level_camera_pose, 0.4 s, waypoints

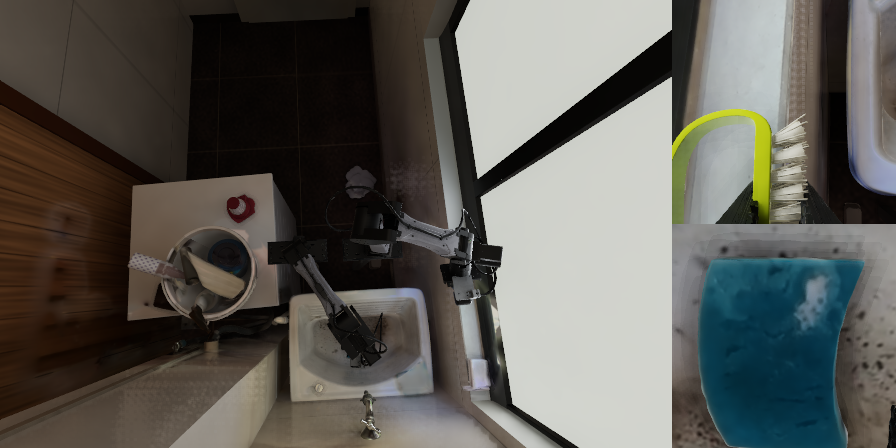R 91 1401 -231, 0 97 -26, -100 2 4, 92. L 380 978 -3, 22 77 -59, -97 21 -9, 14. Camera 1228, 0 98 20, 100 0 0
R523850192500597474400502504092 L595745249522577441403521491014

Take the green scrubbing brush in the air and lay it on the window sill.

R524862190503596474400504503093 L598749249524575439403522490009
